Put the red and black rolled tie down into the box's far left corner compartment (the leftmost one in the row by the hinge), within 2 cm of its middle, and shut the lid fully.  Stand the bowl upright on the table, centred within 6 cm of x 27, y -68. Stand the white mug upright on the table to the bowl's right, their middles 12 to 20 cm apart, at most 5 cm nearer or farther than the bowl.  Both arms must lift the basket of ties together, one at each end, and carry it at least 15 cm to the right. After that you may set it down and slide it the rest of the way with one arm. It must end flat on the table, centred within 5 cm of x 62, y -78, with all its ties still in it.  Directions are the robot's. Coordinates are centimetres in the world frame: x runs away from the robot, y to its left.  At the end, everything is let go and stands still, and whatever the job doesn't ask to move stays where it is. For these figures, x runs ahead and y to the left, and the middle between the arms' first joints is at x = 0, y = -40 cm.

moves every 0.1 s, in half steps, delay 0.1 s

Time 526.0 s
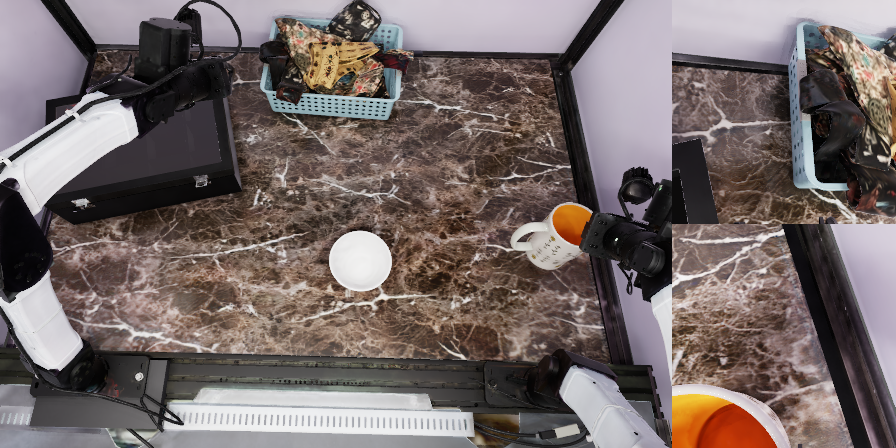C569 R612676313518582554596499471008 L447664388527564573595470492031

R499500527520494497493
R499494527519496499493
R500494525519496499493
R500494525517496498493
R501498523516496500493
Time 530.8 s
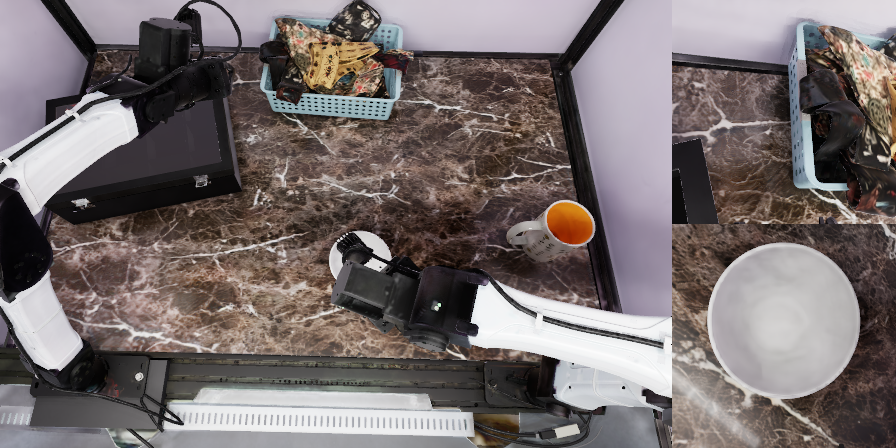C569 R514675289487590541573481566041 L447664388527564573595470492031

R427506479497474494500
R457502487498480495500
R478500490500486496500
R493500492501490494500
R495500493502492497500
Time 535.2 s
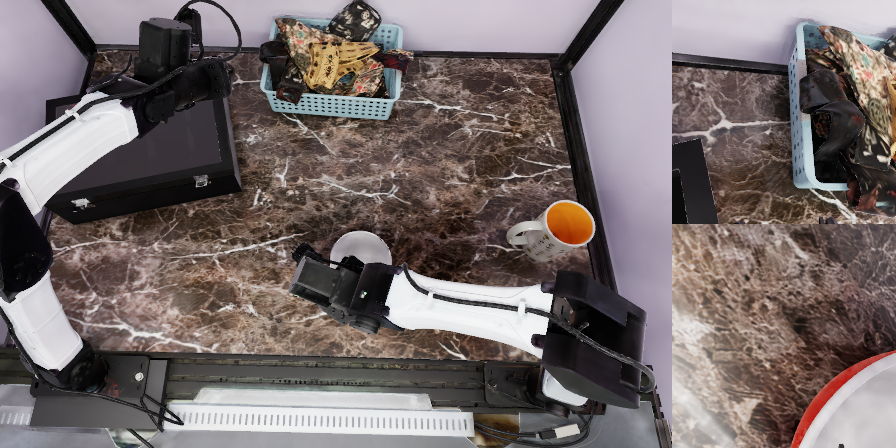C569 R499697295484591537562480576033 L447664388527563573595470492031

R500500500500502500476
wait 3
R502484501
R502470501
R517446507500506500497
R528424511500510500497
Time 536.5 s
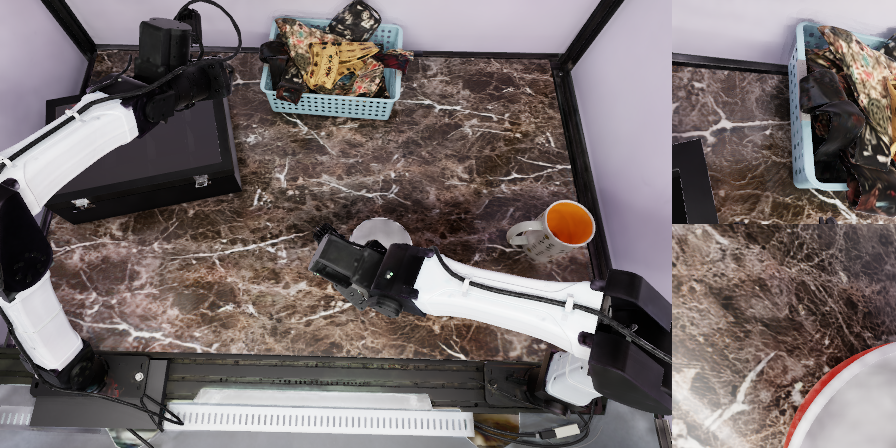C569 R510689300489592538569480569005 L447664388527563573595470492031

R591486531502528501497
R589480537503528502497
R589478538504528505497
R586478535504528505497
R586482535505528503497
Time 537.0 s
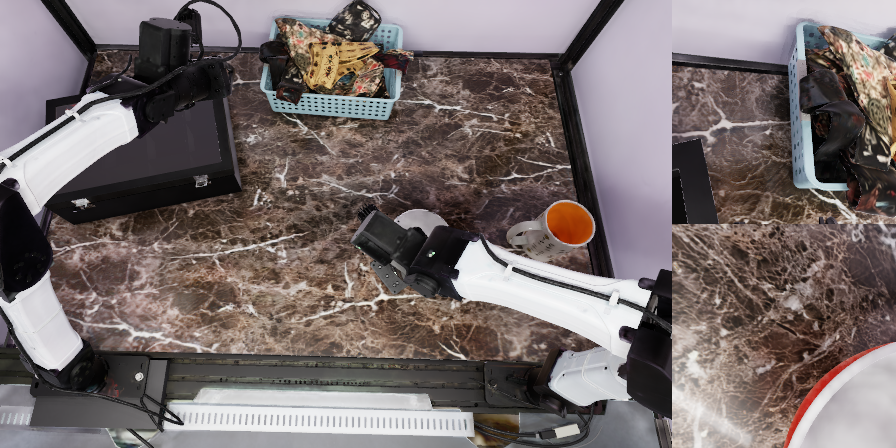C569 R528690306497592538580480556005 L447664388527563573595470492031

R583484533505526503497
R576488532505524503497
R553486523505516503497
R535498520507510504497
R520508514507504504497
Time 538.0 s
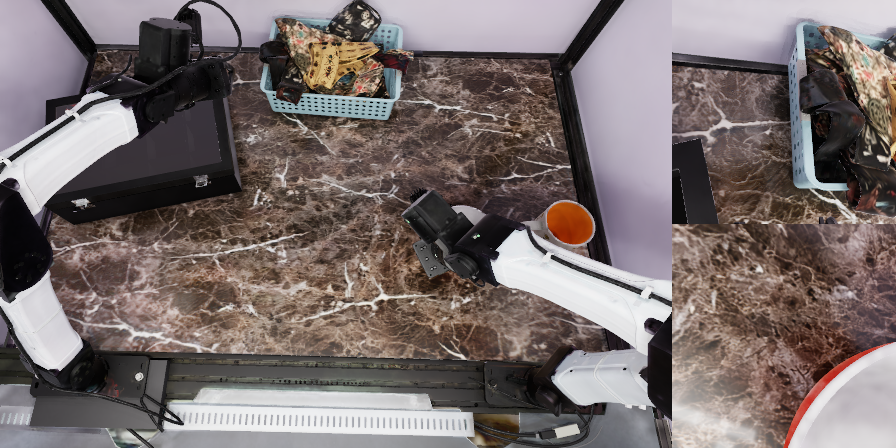C569 R547695312505592538590479539005 L447664388527563573595470492031

R497510510505498503497
R497512510
R498514508
R498508508
R498504508
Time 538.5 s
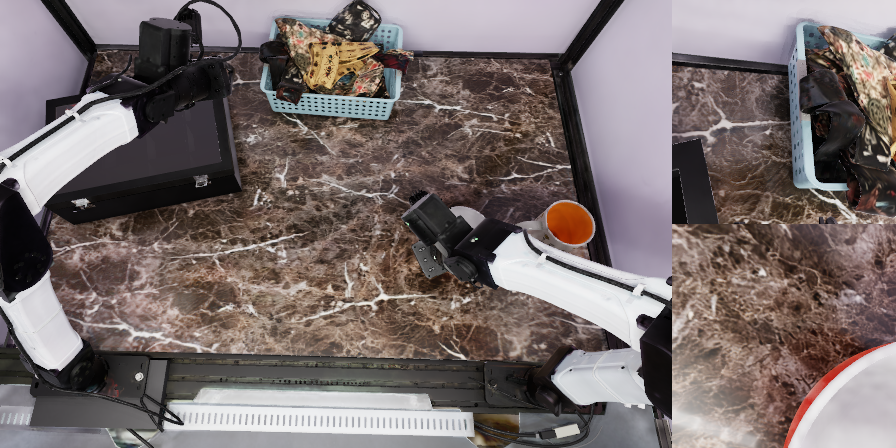C569 R546697313504592539590480539005 L447664388527563573595470492031

R499502506
R500502504
R501502503
hold
hold
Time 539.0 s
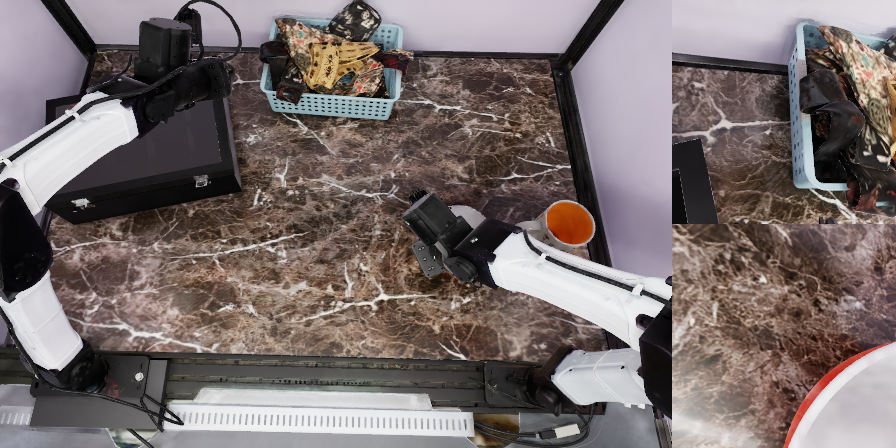C569 R546697313503591540590480539005 L447664388527563573595470492031

hold
hold
hold
hold
R501502498500500500533
R501502498500500500533
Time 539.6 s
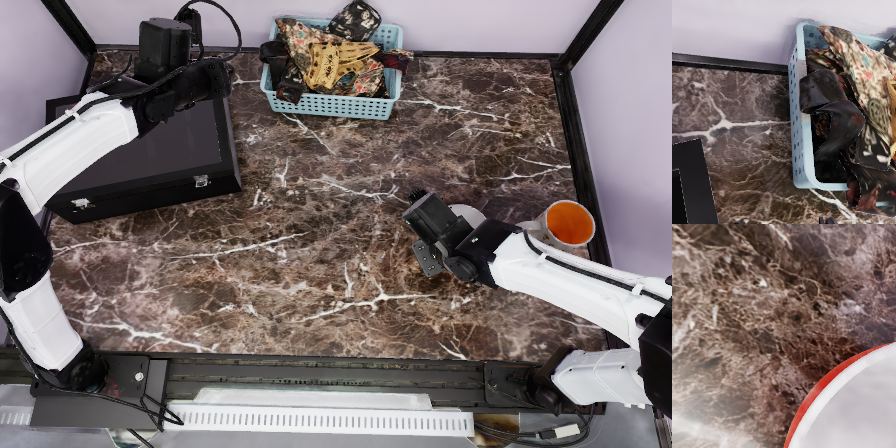C569 R546697314503591541590480539007 L447664388527563573595470492031

R500502500500500500526
R496496502
R496496502
R496494502
R496494502
R496478500
R496462495
R496442491
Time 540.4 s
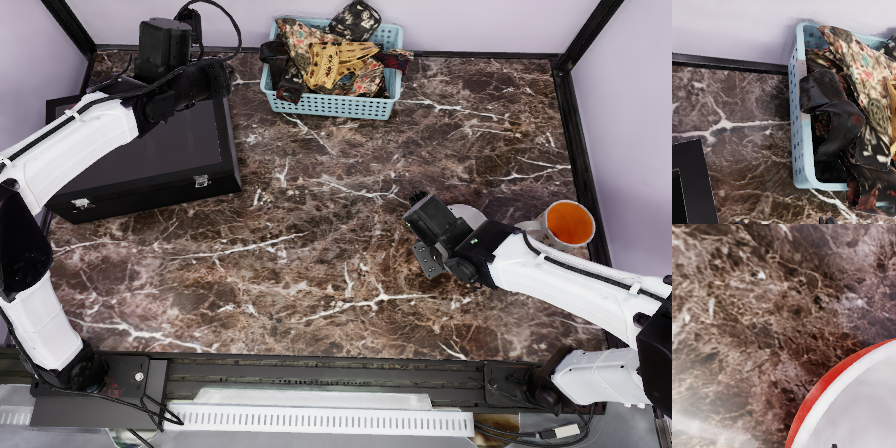C569 R547698313504592540590479539036 L447664388527563573595470492031

R494420490
R489400515507506508500
R486396533512512511500
R481408579518522517500
R479422614523530524500
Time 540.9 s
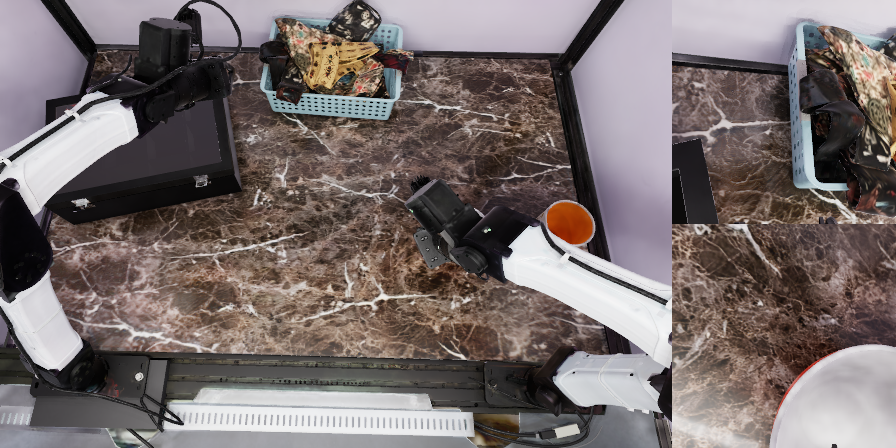C569 R544685316500590543591481538036 L447664388527563573595470492031

R480432649527536529500
R471438665532538532500
R460432673537536537500
R454422676542536540500
R457418678544538541500
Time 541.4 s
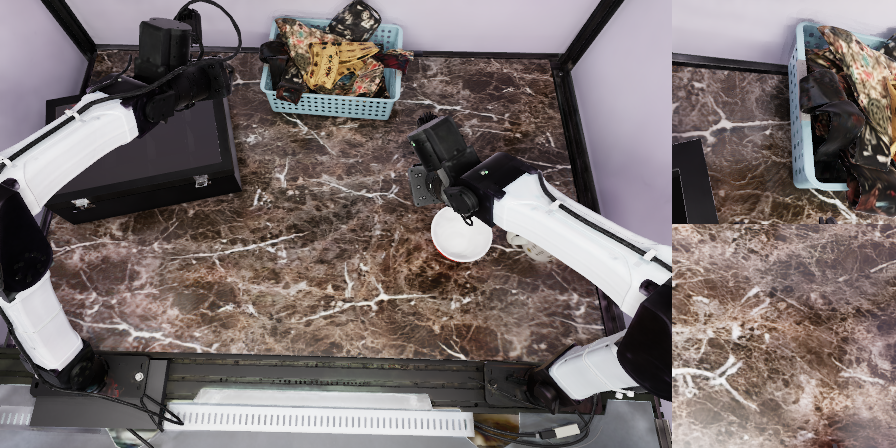C569 R541676343498583556598491517036 L447664388527563573595470492031

R461418675542538540500
R467424656539536536500
R472428638537534532500
R482438605529528526500
R488442583525524521500
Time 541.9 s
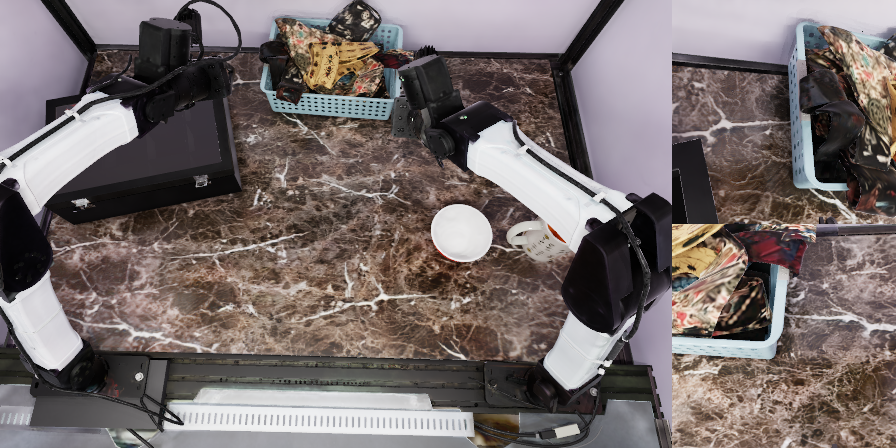C569 R533668372495570571600508498036 L447664388527563573595470492031

R496452553519518515500
R500462532515514511500
R503468520511510509500
R502470517510508506500
R502470517510508506500
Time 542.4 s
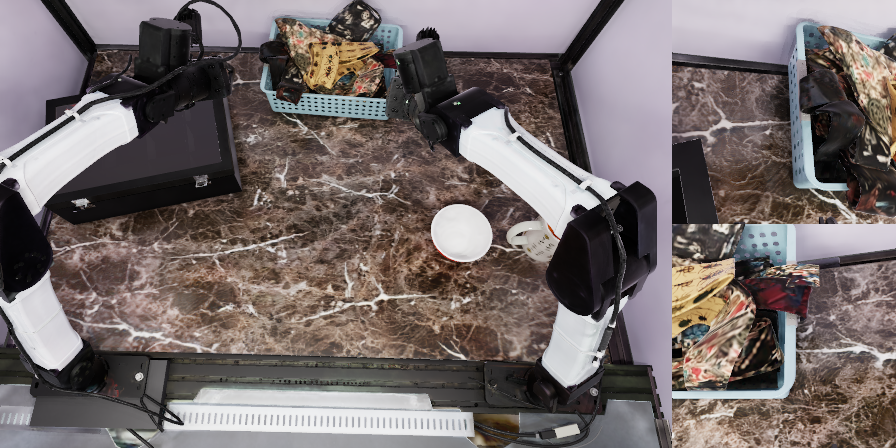C569 R532665378496566575599514493036 L447664388527563573595470492031

R502470517510508506500
R501472514510506506500
R503482511507504504500
R502492505
R502496501
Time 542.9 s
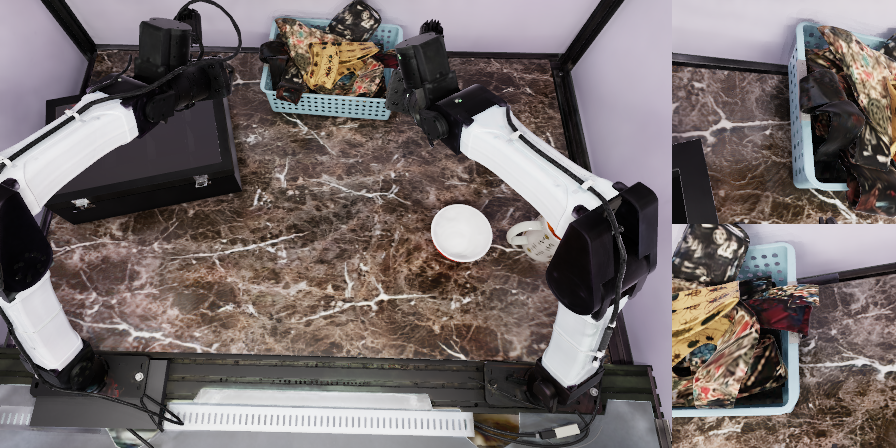C569 R532662380497563578598516491036 L447664388527563573595470492031

hold
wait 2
R500510509 L507510513
R501518519496500500500 L511522525496500500500
R501536535493498501500 L520536541493500501500
R503552548488496500500 L528554557490500501500
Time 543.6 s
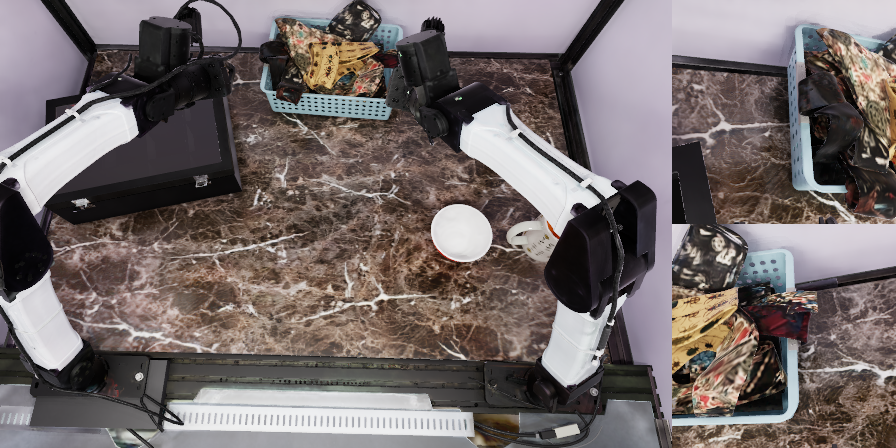C569 R533661383497562578598517490036 L447663390527563573595469491031

R503566548484494500500 L529574555487502502500
R499568543482492499500 L526586547484502505500
R495564534482490499500 L523578541485502503500
R493560528482490499500 L523566541486502501500
R491560525482488499500 L523562536487502502500
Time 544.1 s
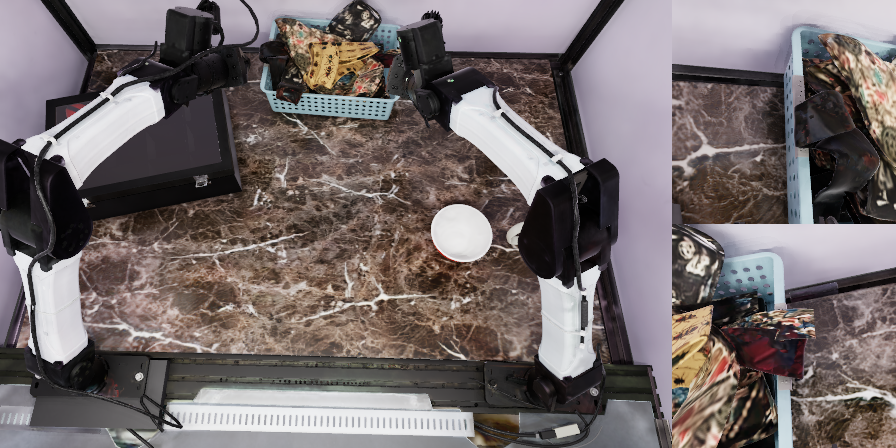C569 R534671394498565576597518487036 L452671400527565571595470491031

R492564523483488497500 L526566531487502502500
R491568516486490497500 L528574523487500502500
R489570507486490497500 L530580517487500502500
R486564504489490496500 L532582513489500503500
R485556506492490498500 L535578511492500502500
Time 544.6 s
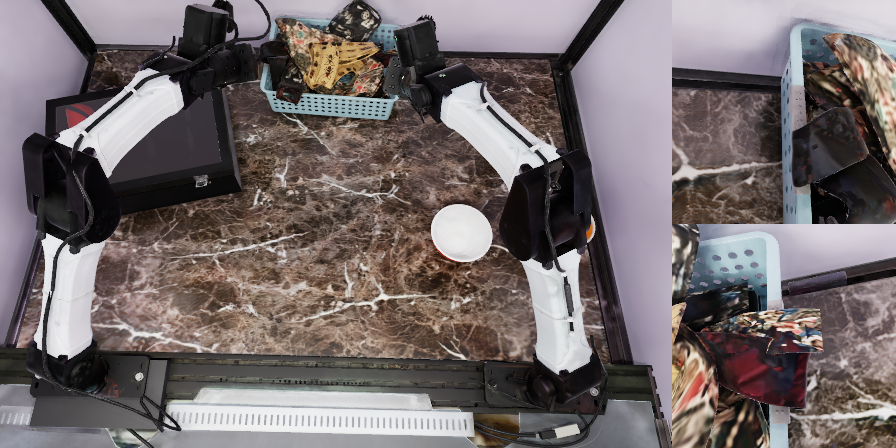C569 R534681400497569573598518487036 L456678407527567569595469492031

R487544507494490499500 L534568510492500502500
R487536507496492500500 L527562509495500502500
R488522505498492499500 L516546509
R489512503500492500500 L504538505496496502500
R491506500500492500500 L502528505
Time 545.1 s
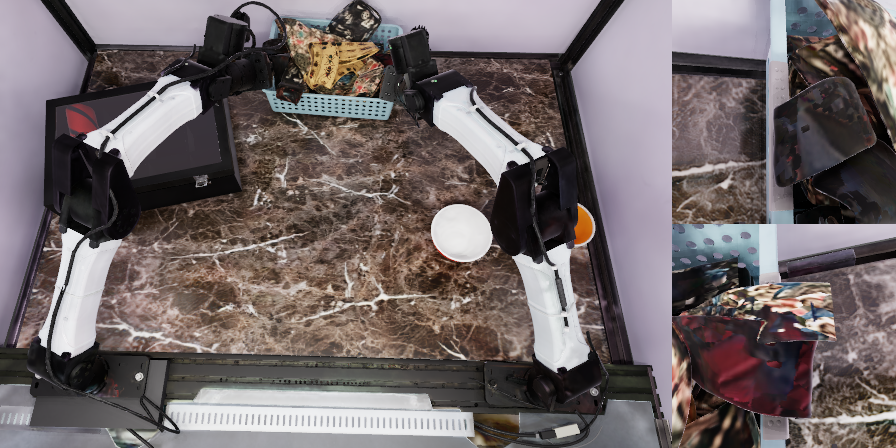C569 R533688402497571571598517487036 L462686408529569567595469491031

R492506498498492499500 L502524505
R491508495498492499500 L502524505
R491510495497492498500 L502526505
R494510494497492498500 L501524503
R496510495496494500500 L500522500
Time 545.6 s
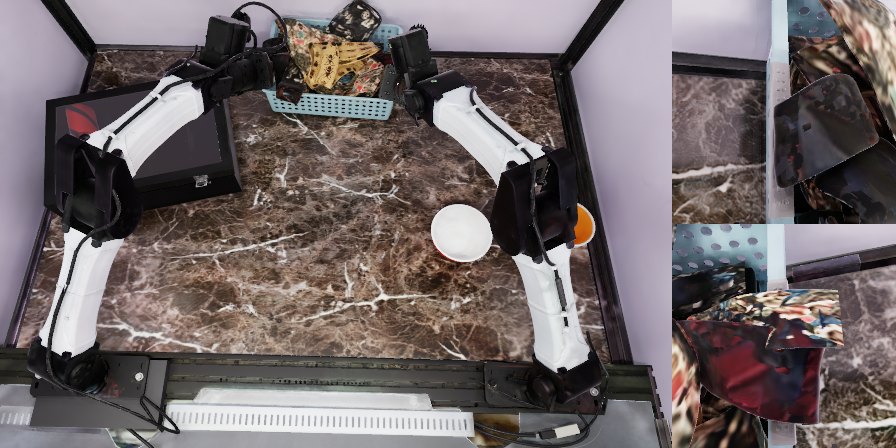C569 R533687402496570571598517489036 L462687409528569567595469492031

R498510496 L497510501
R500508496
R502508497 L499494502
R504508498 L499494502
R504508498
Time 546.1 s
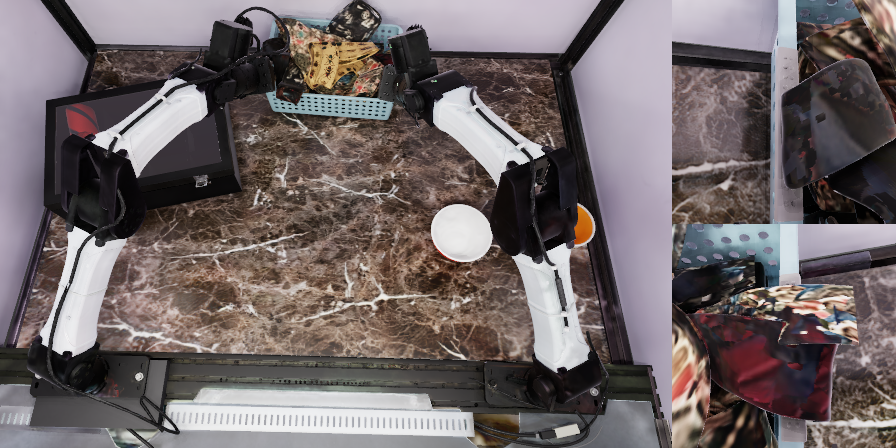C569 R532687402494570571598518491036 L462689409527569567595470493031

R504508498
R502506497
R502504497
hold
hold
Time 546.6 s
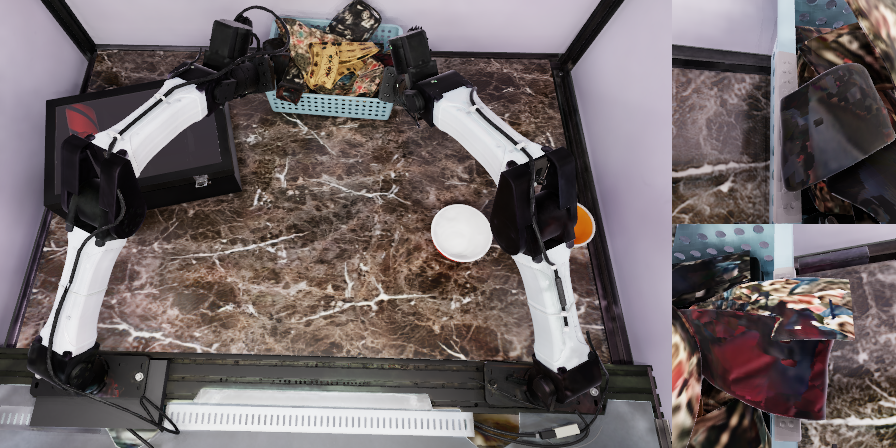C569 R532688402494571570598517491036 L462689409527569567595470493031

hold
R500500500500502500464 L498500499498502499469
R500498500500502500464 L500500500500502500469
R500498500500502500480 L501500498500502500484
R503500499501502498493 L498502499500500500492
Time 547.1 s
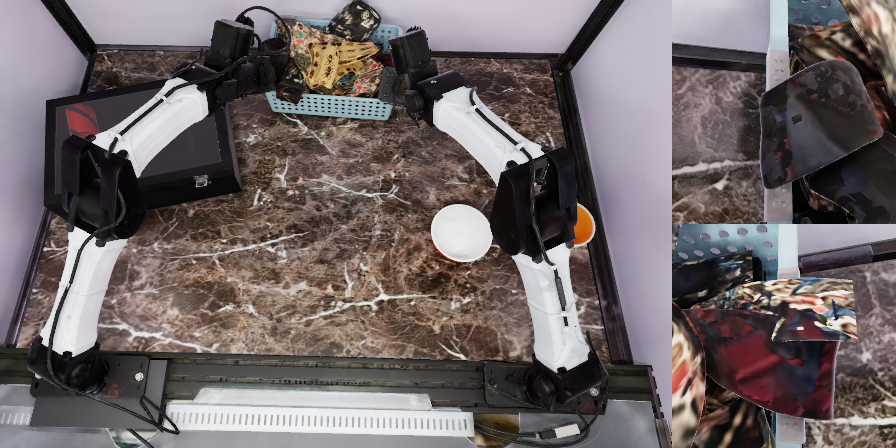C569 R532688402493571570598518492009 L463689408527569567595470493009

R503500499501502498492 L500502500500500500492
R503500499501502498492 L500502500500500500492
hold
hold
R504500500
R504500500
R504500500
R504500500
R504500500
R504500500
R504500500
R504500500
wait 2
R503486495 L501488494
R506472490 L503474490
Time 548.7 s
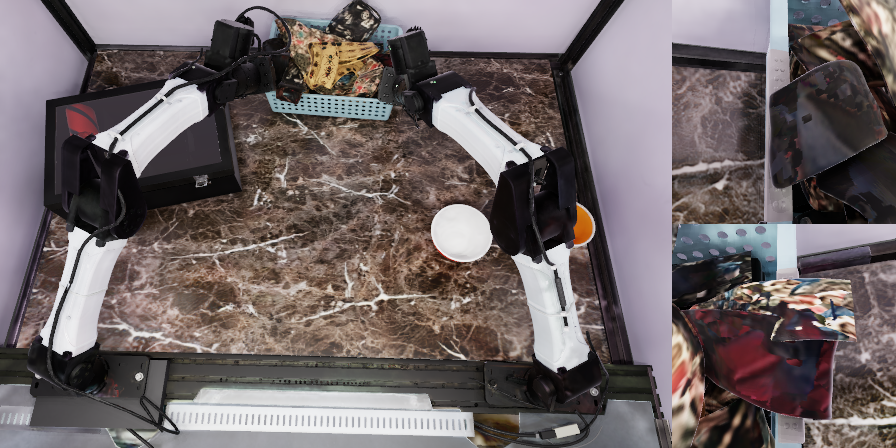C569 R532688402494571570598517491009 L463689408527569567595470493009

R507454483 L504456484
R510436478 L506438478
R522422464 L515424465
R535410451 L525410452
R552412440 L543412439
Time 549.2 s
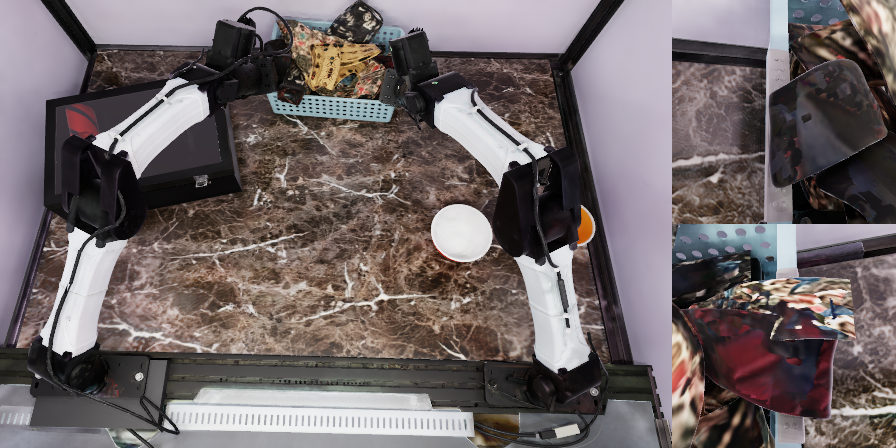C569 R533688399495572569598516490009 L465688406528571565595470492009

R564416440505498503492 L554416436504496500492
R552420461510496506492 L542420455510494499492
R551422471515494506492 L540424461513492498492
R550422477518494508492 L540424461513492498492
R538424485519494511492 L534424469514492496492
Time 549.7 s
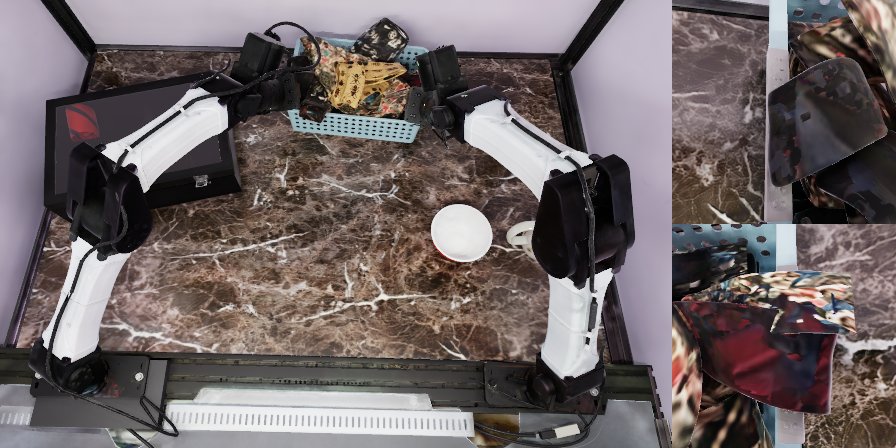C569 R546686385500577564598511487009 L477687394529574561595471491009

R545422482519494511492 L538424466514490496492
R548422481521492512492 L540424463514490496492
R537422487521494512492 L534424469515490497492
R544420483521492512492 L535424467514490496492
R544420483523492513492 L539424464514488496492
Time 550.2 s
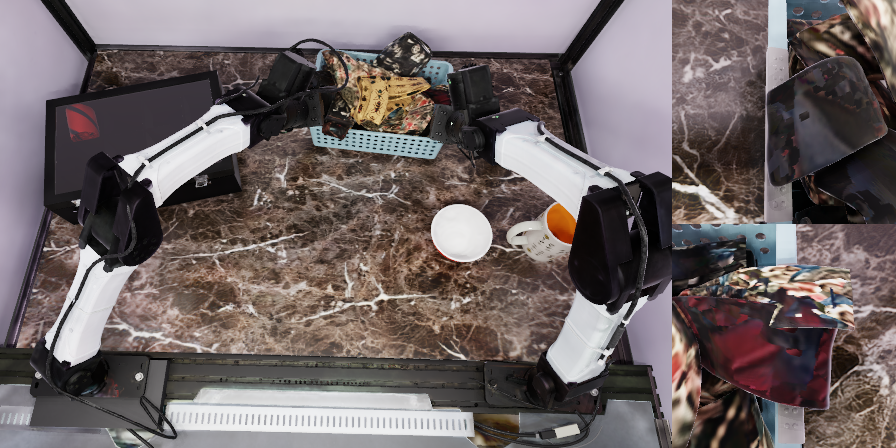C569 R557686375500578563599510486009 L488687384529574561595471490009

R534422489523494513492 L530424471514490496492
R542420487523492513492 L535424467514488496492
R545420486524492514492 L539424467514488496492
R534422492524494514492 L531424474514488496492
R543422490525494512492 L538426473514488496492
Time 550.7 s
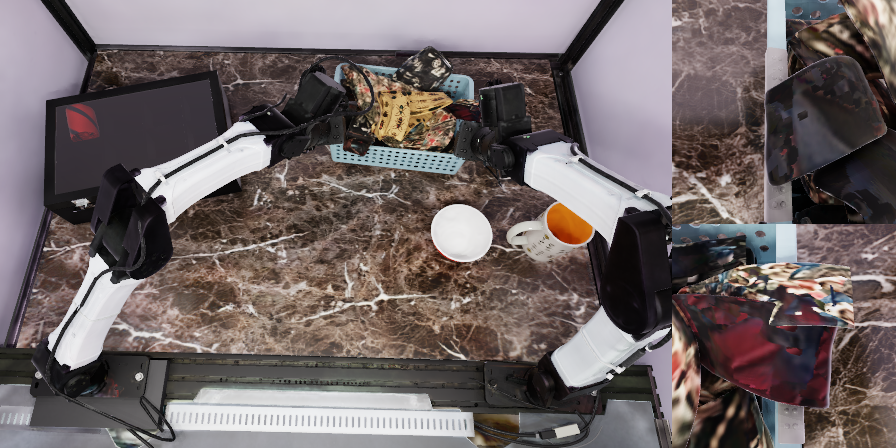C569 R567686365500579562599511487009 L499686374528574560595472490009

R548424493525494512492 L543430476515490494492
R538428501527496513492 L535434487516490495492
R537442507526496510492 L533454494516490493492
R527456517529496510492 L523468504515488494492
R517456528529496510492 L514468512516488495492
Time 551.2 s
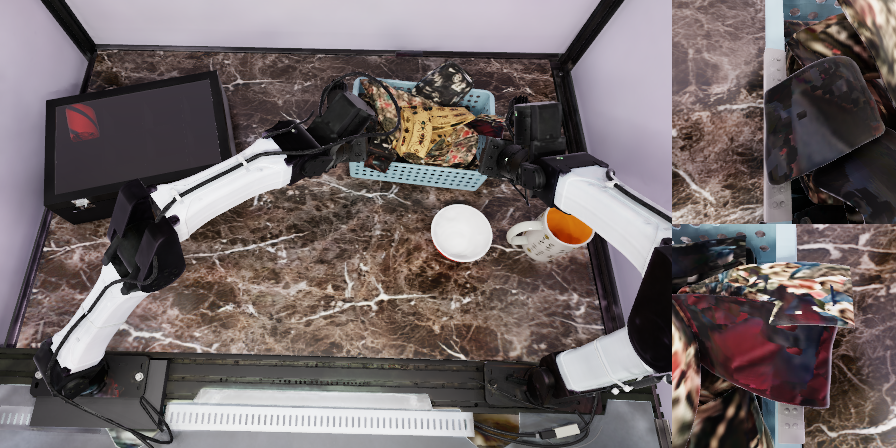C569 R576686356498579561598512487009 L508685365528574560595472490009

R511466529526496510492 L509480517515490494492
R505472532523496508492 L501488519512490495492
R500478532522496510492 L498494520510490494492
R498476531520496509492 L496494519510490494492
R498480531517496510492 L496498519507490495492
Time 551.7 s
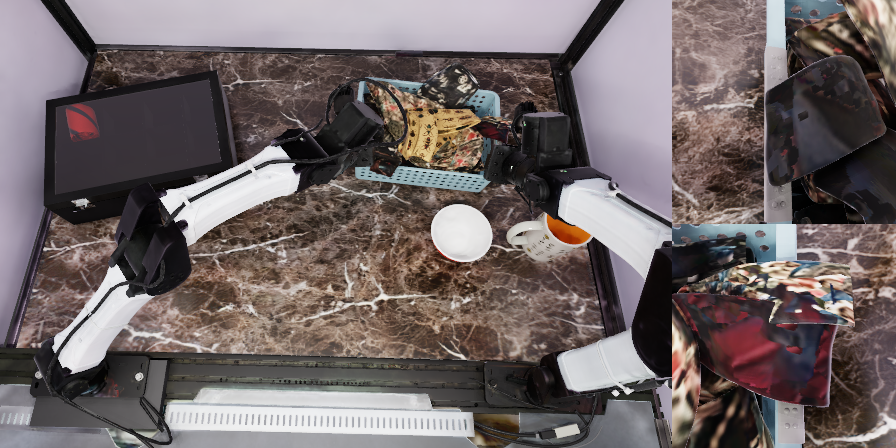C569 R579688356498576565599513488009 L510687364528572563596472489009

R497484530515496511492 L494502519507492495492
R495488529515496511492 L492504518506492497492
R495492529514496512492 L490508517505492496492
R494498527512496511492 L490510517505492498492
R492500526509496512492 L490508517505492498492
